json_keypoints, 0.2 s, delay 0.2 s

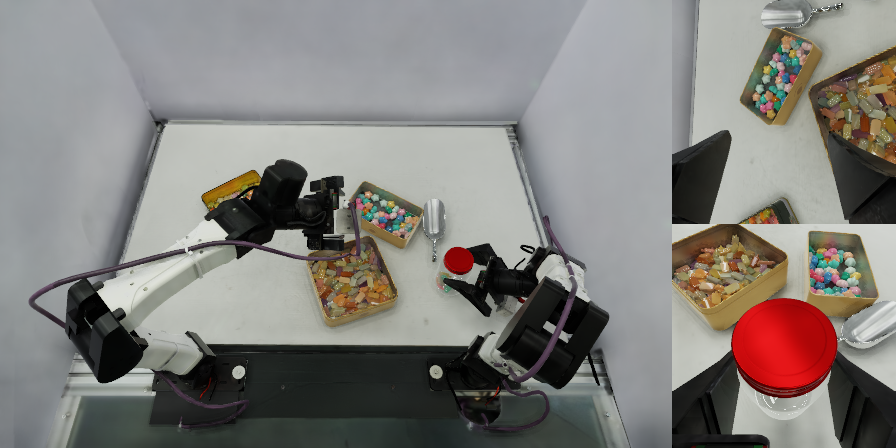R 212 -275 104, 38 66 -64, 88 -47 4, 72. L 264 -5 251, 31 -81 -50, -86 -1 -52, 80. Camera -175 10 943, 52 -1 -86, 0 -100 1
{"right": {"points": [166.2, -354.9, 181.5, 171.4, -253.7, 102.5, 252.6, -297.0, 106.0]}, "left": {"points": [226.9, 92.1, 311.3, 221.8, -5.2, 225.4, 307.1, -4.0, 276.7]}}

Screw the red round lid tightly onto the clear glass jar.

{"right": {"points": [159.7, -351.3, 156.7, 182.0, -253.5, 86.0, 227.8, -277.6, 86.1]}, "left": {"points": [222.2, 94.5, 309.8, 212.9, -2.9, 224.1, 300.2, -3.0, 273.5]}}
